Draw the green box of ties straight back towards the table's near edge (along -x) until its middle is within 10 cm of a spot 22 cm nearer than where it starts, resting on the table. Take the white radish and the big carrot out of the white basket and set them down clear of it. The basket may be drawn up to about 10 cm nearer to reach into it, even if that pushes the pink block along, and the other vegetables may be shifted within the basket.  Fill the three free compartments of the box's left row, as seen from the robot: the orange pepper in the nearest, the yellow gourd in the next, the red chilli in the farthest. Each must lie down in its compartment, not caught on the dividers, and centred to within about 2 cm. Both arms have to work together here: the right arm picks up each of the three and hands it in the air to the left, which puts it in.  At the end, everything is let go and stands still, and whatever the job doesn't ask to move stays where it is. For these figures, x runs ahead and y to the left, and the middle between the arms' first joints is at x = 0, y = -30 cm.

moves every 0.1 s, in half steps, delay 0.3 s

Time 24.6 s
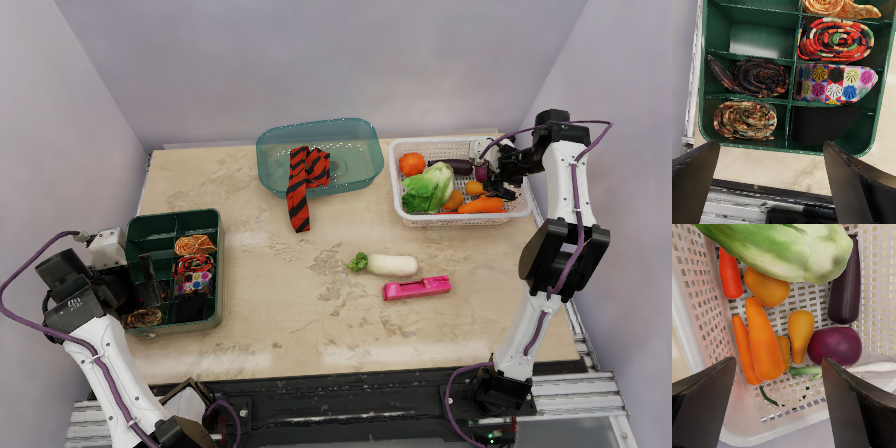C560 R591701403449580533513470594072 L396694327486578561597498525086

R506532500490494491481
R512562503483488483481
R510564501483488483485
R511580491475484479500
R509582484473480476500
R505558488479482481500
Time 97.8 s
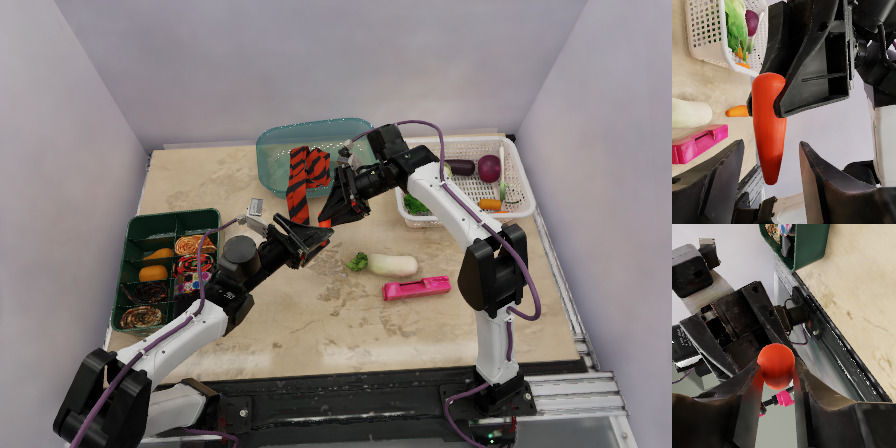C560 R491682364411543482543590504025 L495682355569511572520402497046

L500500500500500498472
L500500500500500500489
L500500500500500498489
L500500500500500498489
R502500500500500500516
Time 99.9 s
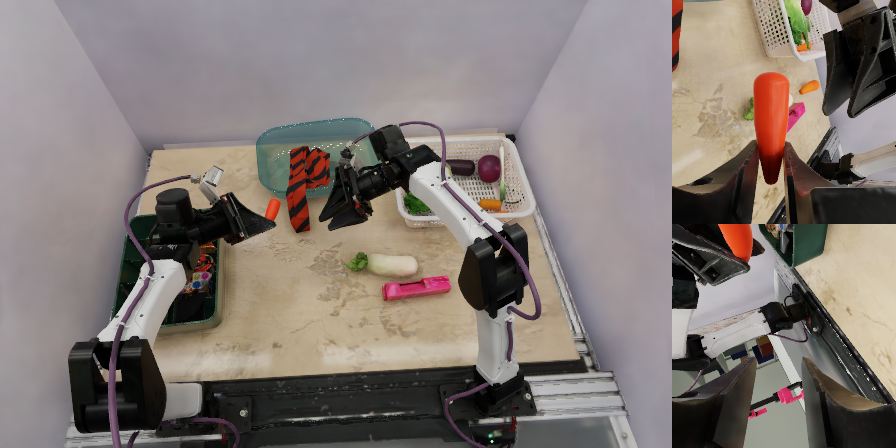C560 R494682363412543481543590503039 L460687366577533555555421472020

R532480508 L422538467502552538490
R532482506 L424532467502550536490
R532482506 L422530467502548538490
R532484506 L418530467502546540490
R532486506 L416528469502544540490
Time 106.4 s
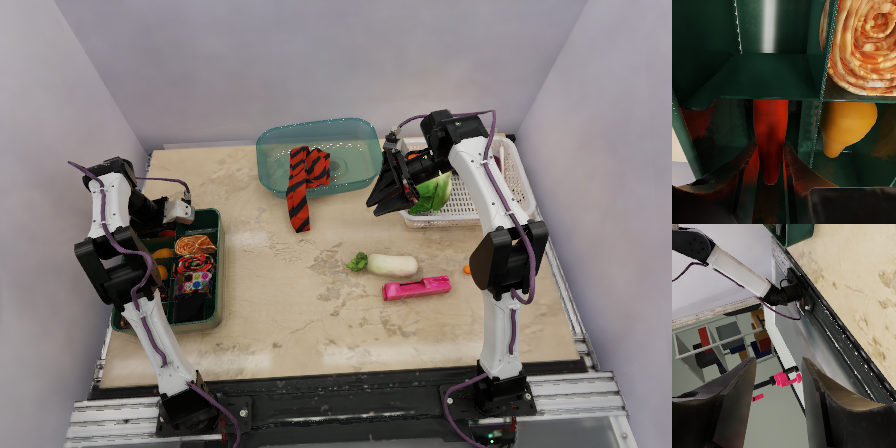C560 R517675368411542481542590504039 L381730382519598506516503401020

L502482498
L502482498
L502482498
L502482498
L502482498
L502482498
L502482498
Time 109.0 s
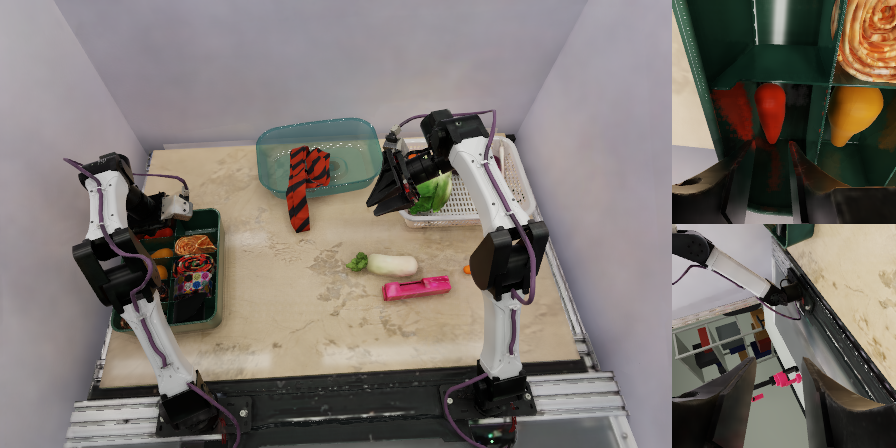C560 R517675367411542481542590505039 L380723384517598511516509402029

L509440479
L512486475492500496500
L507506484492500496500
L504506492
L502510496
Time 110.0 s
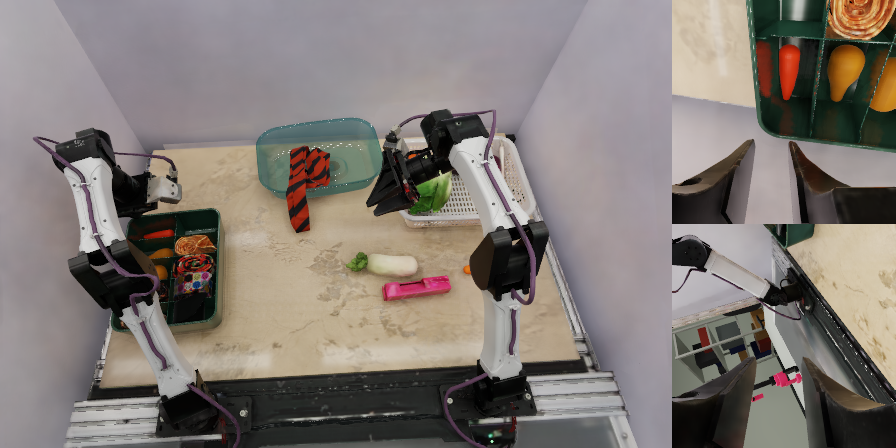C560 R517675367411542481542590505039 L380703383514597519515517403029

L500508498
L500508498
L500508498
L500506500
L500504500
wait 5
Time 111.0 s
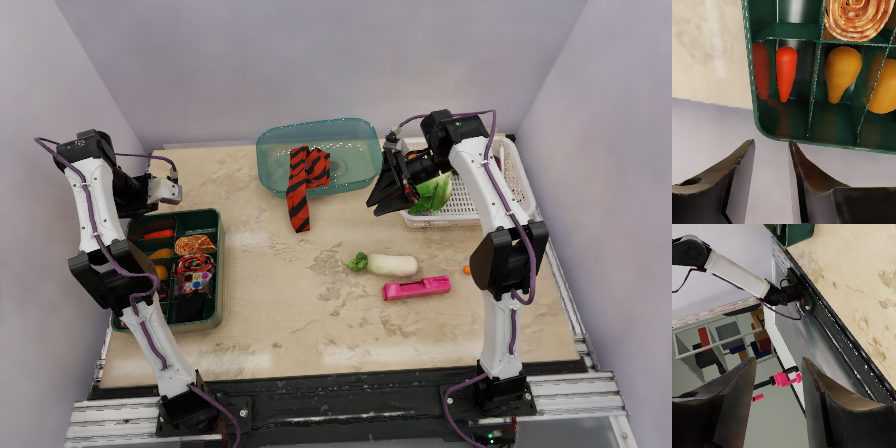C560 R517675367411542481542590505039 L381704383514597518516516402029

hold
hold
hold
hold
hold
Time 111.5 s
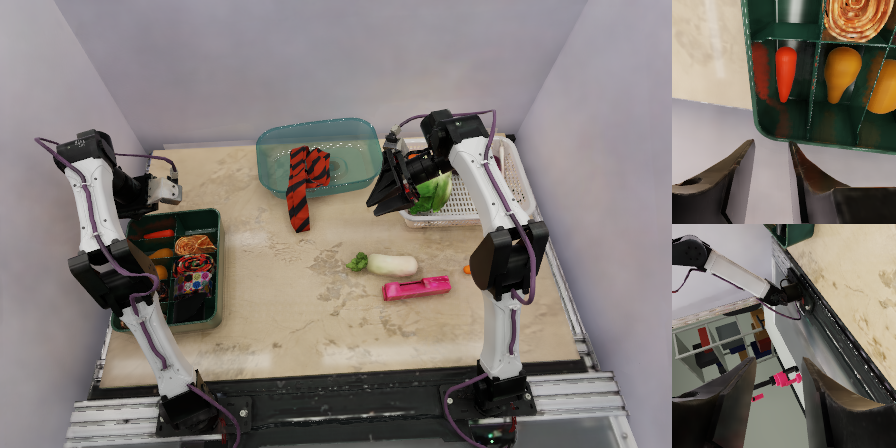C560 R517675367411542481542590505039 L381704383514597518516516402029

hold
hold
hold
hold
hold
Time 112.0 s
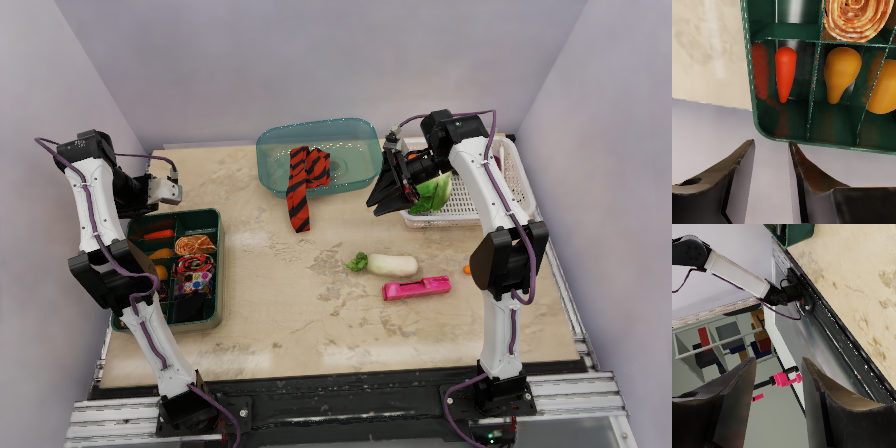C560 R517675367411542481542590505039 L381704383514597518516516402029

hold
hold
hold
hold
hold
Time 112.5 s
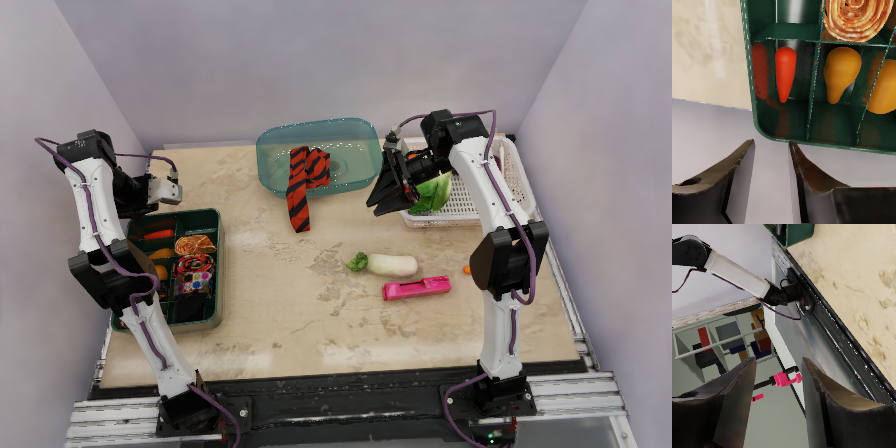C560 R517675367411542481542590505039 L381704383514597518516516402029

done
